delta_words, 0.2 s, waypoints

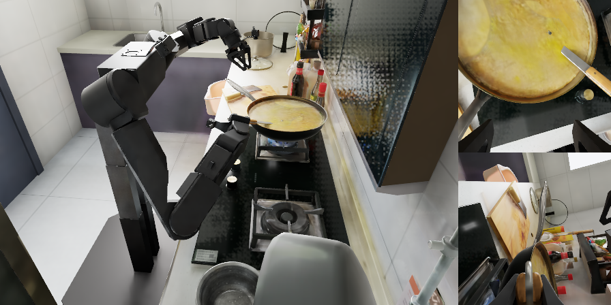R 23 547 1009, -4 11 99, 27 -95 12, 17. L 68 418 1209, 48 81 -34, -33 -19 -92, 63. Camera 741, 0 56 83, 100 0 0

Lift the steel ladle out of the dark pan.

R left 1 up 9 away 1 tipaway 1 tipright 2 close 17 L right 0 close 1
